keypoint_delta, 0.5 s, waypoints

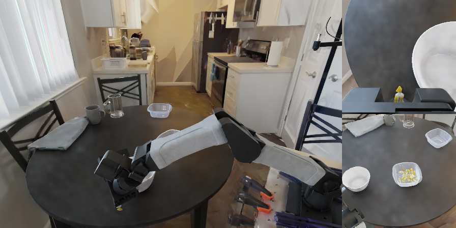R -176 524 441, -49 75 44, 75 10 65, 15. Camera 560, 0 41 91, 100 0 0

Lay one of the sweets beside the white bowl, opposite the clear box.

R477508497491486508484489502
